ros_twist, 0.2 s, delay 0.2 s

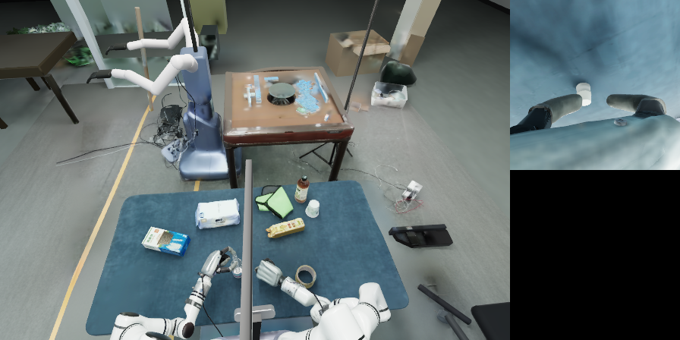R 346 -89 44, 48 -5 -88, 36 92 14, 27, tips -3 100 121, -12 126 142, -19 82 91, -37 86 78, -52 84 64. L 354 49 165, 10 -96 -26, 99 11 0, 19, tips -30 95 113, -26 113 152, -7 82 92, 3 93 75, 22 92 73. Camera -80 -18 1246, 66 -4 -75, -9 -100 -2

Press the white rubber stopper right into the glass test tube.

right_twist: {linear: {x: 0.001, y: 0.002, z: 0.001}, angular: {x: -0.36, y: -0.63, z: 0.22}}
right_gripper: {position: 0.033}
right_thumb: {thumb_x: 0.000, thumb_y: 0.000, thumb_z: 0.000}
right_index: {index_x: 0.000, index_y: 0.000, index_z: 0.000}
right_middle: {middle_x: 0.000, middle_y: 0.000, middle_z: 0.000}
right_ring: {ring_x: 0.000, ring_y: 0.000, ring_z: 0.000}
right_little: {little_x: 0.000, little_y: 0.000, little_z: 0.000}
left_twist: {linear: {x: 0.000, y: 0.000, z: 0.000}, angular: {x: 0.00, y: 0.00, z: 0.00}}
left_gripper: {position: 0.000}
left_thumb: {thumb_x: 0.000, thumb_y: 0.000, thumb_z: 0.000}
left_index: {index_x: 0.000, index_y: 0.000, index_z: 0.000}
left_middle: {middle_x: 0.000, middle_y: 0.000, middle_z: 0.000}
left_ring: {ring_x: 0.000, ring_y: 0.000, ring_z: 0.000}
left_little: {little_x: 0.000, little_y: 0.000, little_z: 0.000}
